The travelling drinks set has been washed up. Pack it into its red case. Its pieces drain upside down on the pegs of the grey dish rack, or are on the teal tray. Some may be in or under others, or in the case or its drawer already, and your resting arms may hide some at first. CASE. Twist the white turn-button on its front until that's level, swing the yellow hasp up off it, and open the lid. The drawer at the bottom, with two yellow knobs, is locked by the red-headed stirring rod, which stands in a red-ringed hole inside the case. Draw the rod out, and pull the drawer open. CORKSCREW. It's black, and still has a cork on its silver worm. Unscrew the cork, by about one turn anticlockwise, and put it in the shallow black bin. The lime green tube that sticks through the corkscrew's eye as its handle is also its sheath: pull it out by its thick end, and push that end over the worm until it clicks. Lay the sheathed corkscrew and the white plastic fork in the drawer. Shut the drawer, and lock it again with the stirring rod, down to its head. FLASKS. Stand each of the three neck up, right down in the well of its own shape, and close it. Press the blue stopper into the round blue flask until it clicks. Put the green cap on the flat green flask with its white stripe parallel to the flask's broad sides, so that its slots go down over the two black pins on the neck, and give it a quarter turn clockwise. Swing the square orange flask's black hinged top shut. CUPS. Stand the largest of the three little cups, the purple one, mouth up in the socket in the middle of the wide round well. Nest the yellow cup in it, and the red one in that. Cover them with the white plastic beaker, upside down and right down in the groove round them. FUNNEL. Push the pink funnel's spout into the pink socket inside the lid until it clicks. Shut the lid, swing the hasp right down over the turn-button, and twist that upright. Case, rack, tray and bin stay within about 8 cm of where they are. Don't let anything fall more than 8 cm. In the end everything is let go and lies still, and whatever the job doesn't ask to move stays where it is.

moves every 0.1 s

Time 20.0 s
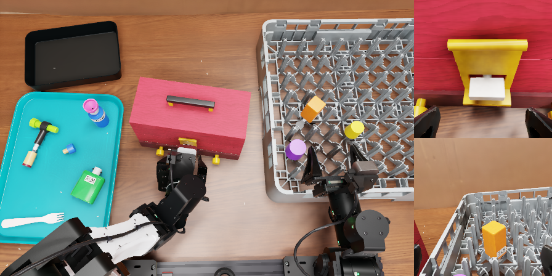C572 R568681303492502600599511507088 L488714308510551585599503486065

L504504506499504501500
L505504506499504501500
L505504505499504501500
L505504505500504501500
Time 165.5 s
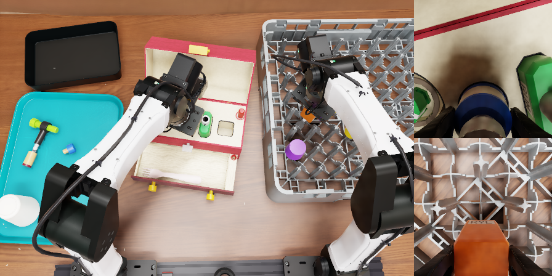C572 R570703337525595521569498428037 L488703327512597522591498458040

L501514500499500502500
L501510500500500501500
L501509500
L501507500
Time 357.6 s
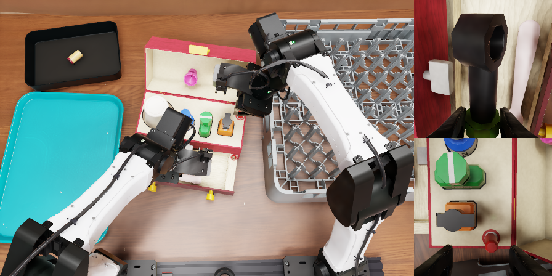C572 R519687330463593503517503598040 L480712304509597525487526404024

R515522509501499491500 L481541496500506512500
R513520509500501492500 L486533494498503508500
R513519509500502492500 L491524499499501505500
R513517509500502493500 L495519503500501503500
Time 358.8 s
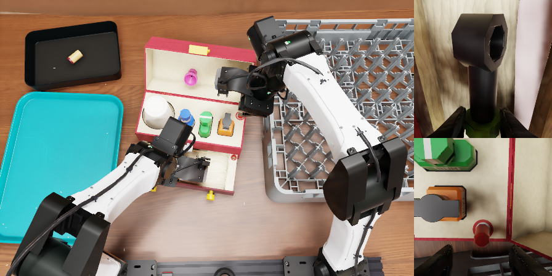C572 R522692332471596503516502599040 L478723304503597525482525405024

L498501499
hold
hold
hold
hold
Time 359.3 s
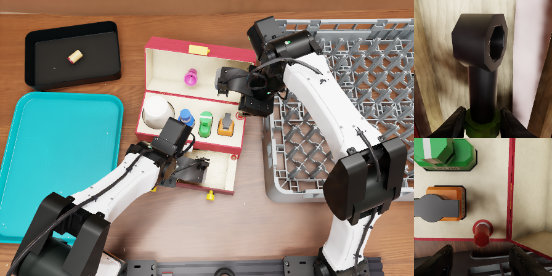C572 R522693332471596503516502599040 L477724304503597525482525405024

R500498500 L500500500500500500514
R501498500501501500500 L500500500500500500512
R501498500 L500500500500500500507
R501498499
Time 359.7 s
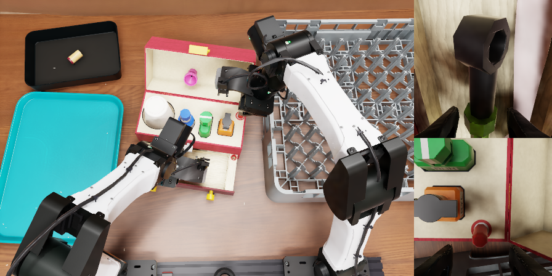C572 R522693332471596503517502599040 L477724304503597525482525405036

R501498498 L502482505503500498500
R501498498 L505463510506500497500
R501498498 L505449508506500497500
R501498498 L507440510507500496500
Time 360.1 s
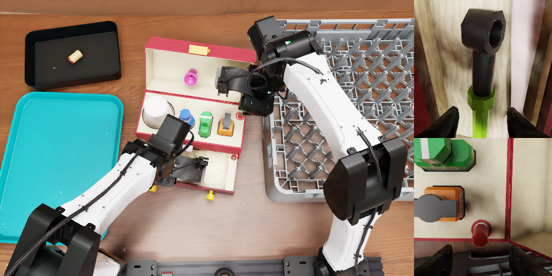C572 R522693332471596503517502599040 L476716304502597525482525405036

R501498498 L507444508507500496500
R501497499 L506451504506500497500
R500496499 L505471492505487496508
R500496500 L505488482506475494508
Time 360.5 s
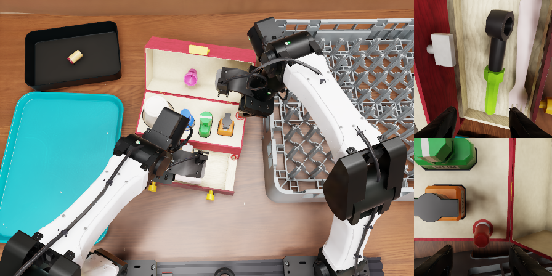C572 R522693332471596503517502599040 L477706303503596528486529405041

R500496500 L501496475509459490500
R500496500 L495502471511448487500
R500496500 L491500476515441483500
R500497500 L489499479517437480500
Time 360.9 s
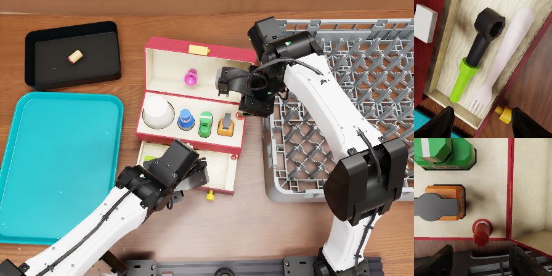C572 R522692332471596503517502598040 L476708292497593538530537412043

R500498500 L487499482519437476500
L486499484521438474500
L484501487521441471500
L484504491522444469500
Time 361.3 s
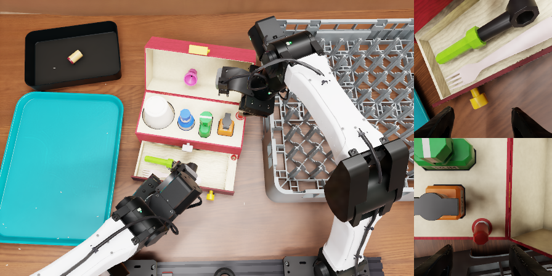C572 R522692332471596504517501598040 L472710286493585551578537450043

L483513499517457477500
L482522506511468486500
L486516506506481494500
L490508502502489498500
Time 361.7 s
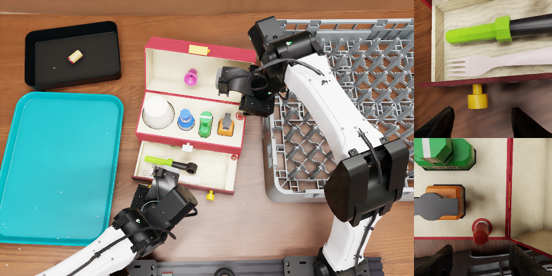C572 R522692332471596504517501598040 L469717286489581557594528478043

L495499502503494499500
L498497502503496499500
L498498502502497499500
L498498502502498500500
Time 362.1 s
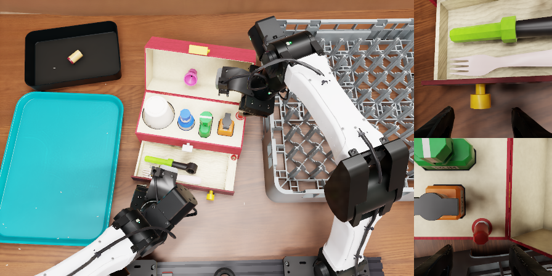C572 R522692332471596504517501598040 L468716287488581558594527481043

L498498501
L499499501
L499499500
hold
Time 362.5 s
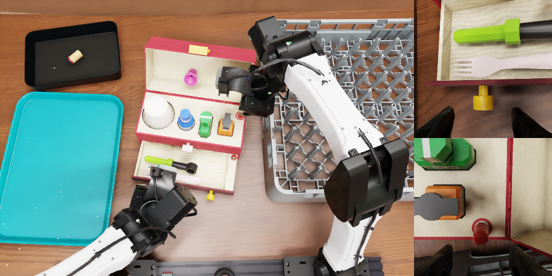C572 R522692332471596504517501598040 L468716287487580559595528483043

hold
hold
hold
R500503500 L500502501
R499506500 L499505502
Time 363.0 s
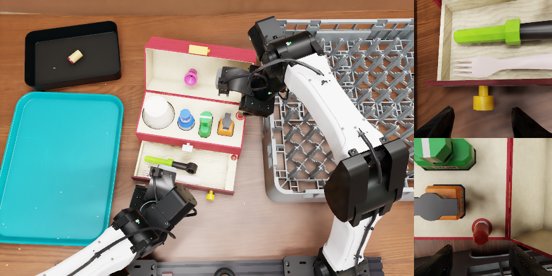C572 R522693332471596504517501598040 L468716287487580559595527483043

R499508499 L498507502
R499508499 L497509502
R499508499 L497510502
R499507500 L497510501498501501500
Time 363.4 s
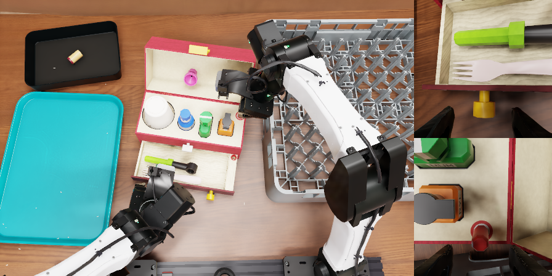C572 R522696332471596504517501598040 L467718288487579560595526485043

R499507500 L498510501497502501500
R498507500 L499511500497502501500
R498507499 L500511500497503501500
R498508499 L499512500497503501500
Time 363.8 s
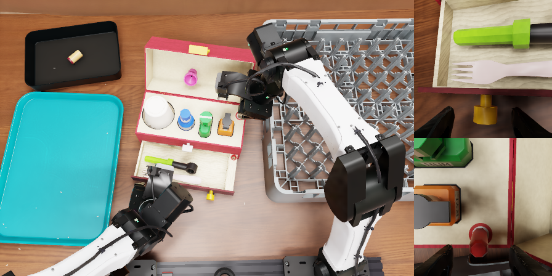C572 R522698332471596504518501598040 L466720289487578561595526486043

R497509499499501500500 L499512500497503501500
R497508499 L499511500496503502500
R497509498 L499511500496503502500
R496511498 L499511501497502501500
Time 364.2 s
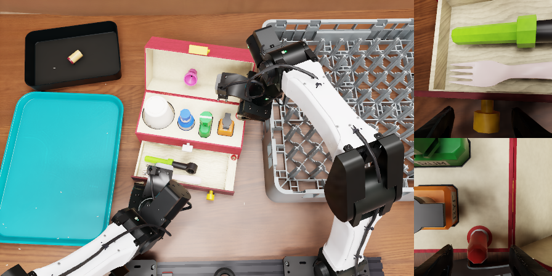C572 R522700332471595504519501598040 L466723290487579561595527486043

R496511498 L499511500497502501500
R497508498 L499509499497503501500
R497505498 L501506498497503501500
R497504498 L502504498497503501500
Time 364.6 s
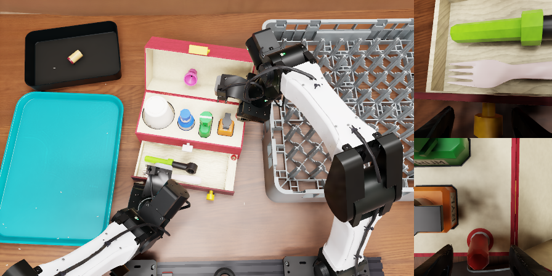C572 R522701332471595504519501598040 L465724290487579560595527486043

R497504499 L502504498498502501500
R497504499 L502504499498502500500
R498504499 L502503499498502500500
R499504499 L502503499498502500500
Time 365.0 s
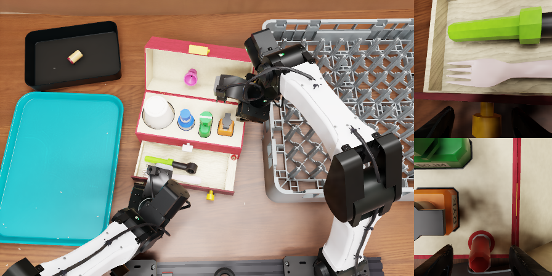C572 R522701332470595504518501598040 L465725290487579560595527485043

R499504499 L501502499
R500503500
R500503500
R500503500
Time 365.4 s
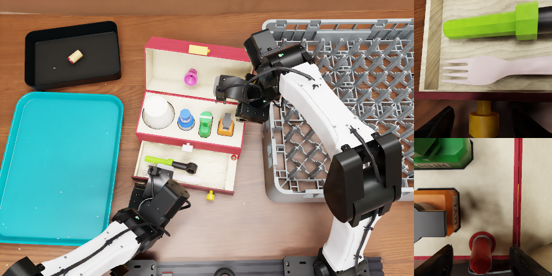C572 R521701332471595504518501598040 L465725290488580559595527483043

R500503500
R500503500
R500503500
R500502500
hold
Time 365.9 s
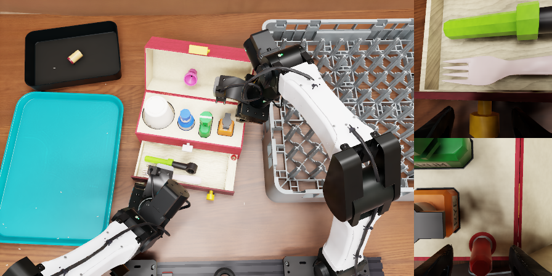C572 R521702332471596504518502598040 L465725290487580559595527483043

hold
R500500500500499500469 L501499500500500500472
R500500500500499500469 L501499500500500500472
R500500500500499500486 L501499500500500500486
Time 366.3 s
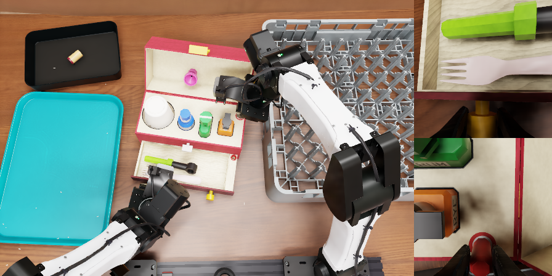C572 R521702332471596504518502598015 L466725290488580558595527483021

R500500500501499500494 L499499501501500501495
R500499500501499500494 L500499501501500501495
R500500500500500500494 L499499501500500501495
R500500500500500500504 L499499501500500501505
hold
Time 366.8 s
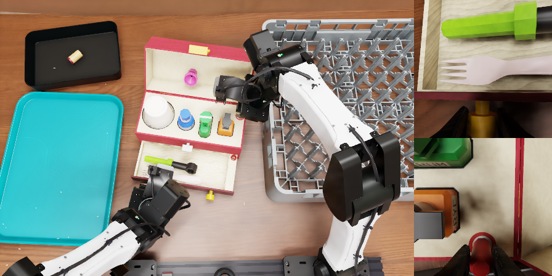C572 R521702332471596504518502598015 L466725290488580558595527483021

hold
hold
R499492503501500500500 L503496508501500500500
R498484506503500501500 L506493516502500499500
R498479506 L507492521503500499500
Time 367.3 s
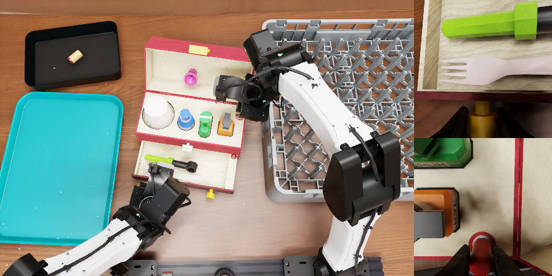C572 R521701332471596504518502598015 L466725291487581558595527483021

R498476506 L508491524503500498500
R498474505 L505495519502501499500
R498473505 L502499515501501500500
R499476503502500501500 L501499510
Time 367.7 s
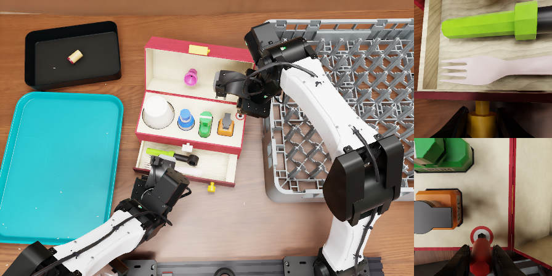C572 R521696332471596504518502598015 L467725296487580558595527483021

R500480500500500500500 L501499507
R500485500 L500499504
R499489503 L500499504
R499492503 L500499504
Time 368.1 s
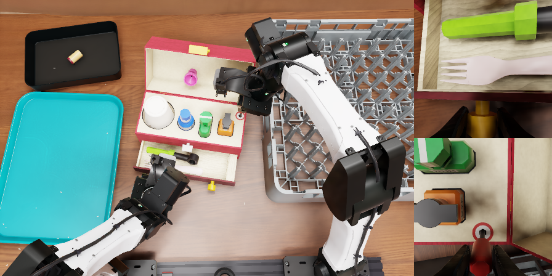C572 R521693332471596503518502598015 L467725296488580558595527483021

R499493503 L500499504
R499493503 L500499503
R499493502
R499494502
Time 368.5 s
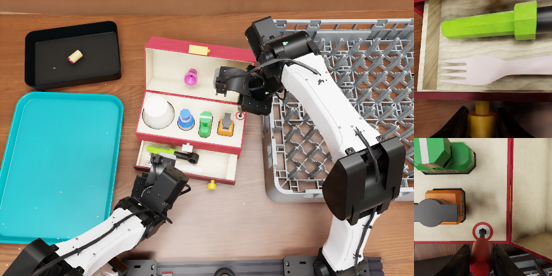C572 R521693332471596503518502598015 L467725297488580558595526483021

R500496501
R500497501
hold
L501499504
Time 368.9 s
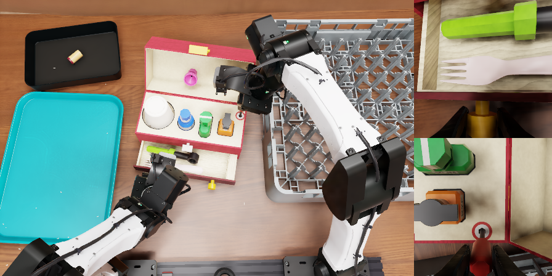C572 R521692332471596504518502598015 L467725297488580558595526483021

L501499506
L501499507
L501499507
L501499508
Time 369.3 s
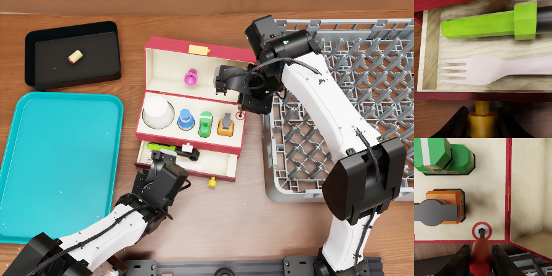C572 R521692332471596504518502598015 L467725299488580558595526483021

L501499507
L501499508
L501499508
L501499508
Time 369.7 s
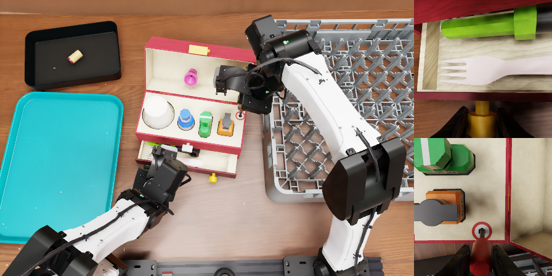C572 R521692332471596504518502598015 L468725302488580558595526483021

L501499508
L501499508
L501499507
L501499507
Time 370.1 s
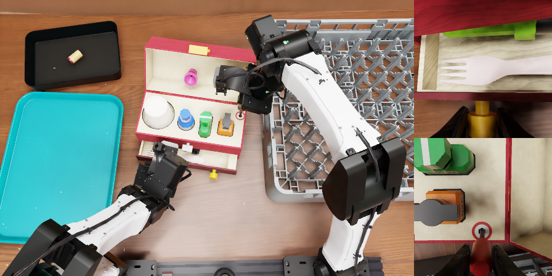C572 R521692332471596504518502598015 L468725304488580558595526483021

L501499508
L501499508
L501499508
L501499509
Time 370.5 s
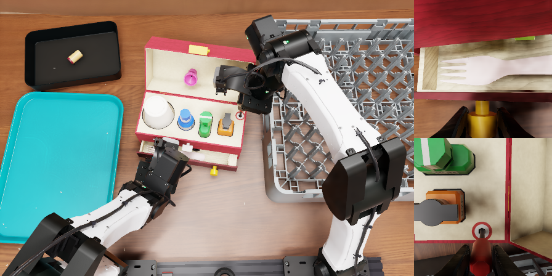C572 R521692332471596504518502598015 L468725306488580558595526483021

L501499508
L501499508
L501499508
L501499508
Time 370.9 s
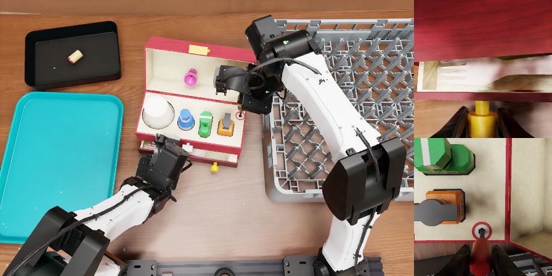C572 R521692332471596504518502598015 L469726309488580558595526483021

L501499508
L501499509
L501499508
L501499508
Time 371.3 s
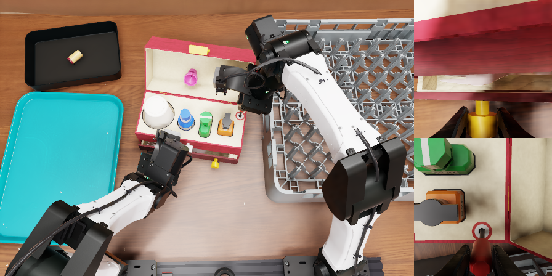C572 R521692332471596504518502598015 L469726311488580558595526483021

L501499508
L501499508
L501499508
L501499509
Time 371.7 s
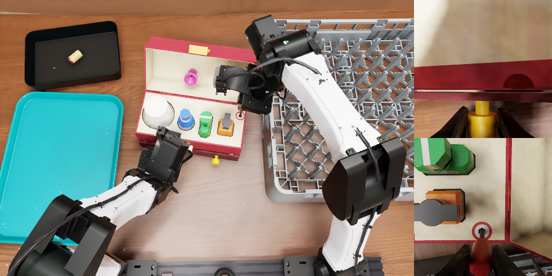C572 R521692332471596504518502598015 L470726313488580558595526483021

L501499509
L501499507
L500500500
hold
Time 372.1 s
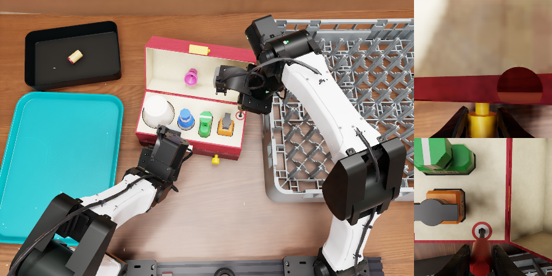C572 R521692332471596504518502598015 L469726314488581558595527482021

L500499499
hold
L500498498
L500498497
L500498497
R500503498 L500498497
R501505497 L500498497
R502508495499500500500 L500498497
R502510493 L500498497
R502509492498500499500 L500498497
R502507492500500500500 L500498497
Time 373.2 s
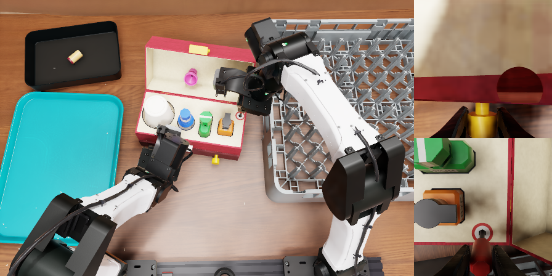C572 R521694332471596503518502598015 L469726314488581558595527482021

R502506492 L500498497
R503506491501500500500 L500498497
R503504491 L500498497
R503505491 L500498497
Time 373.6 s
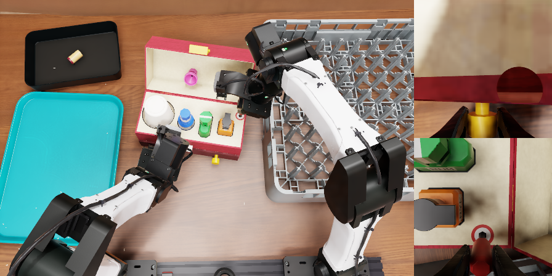C572 R521696332471595505518501598015 L469726314488581558595527482021

R503508491 L500498497
R503509491 L500498497
R503509491 L500498497
R503509491 L500498497
